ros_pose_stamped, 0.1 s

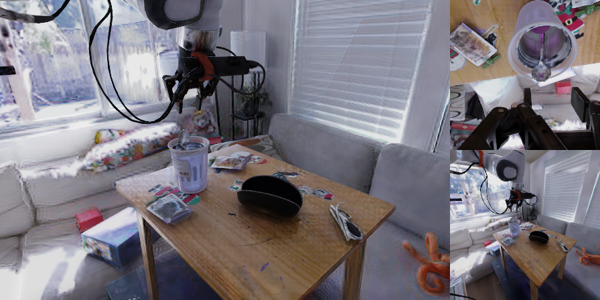R 554 111 245, 12 41 -90, -96 26 -1, 49. Camera 125 -460 415, 64 66 -38, 71 -70 -2
pose: {position: {x: 0.5537, y: 0.1107, z: 0.2451}, orientation: {x: -0.593, y: 0.775, z: 0.131, w: 0.177}}
gripper: {position: 0.0495}

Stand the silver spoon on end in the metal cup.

pose: {position: {x: 0.5510, y: 0.1055, z: 0.2451}, orientation: {x: -0.591, y: 0.779, z: 0.129, w: 0.167}}
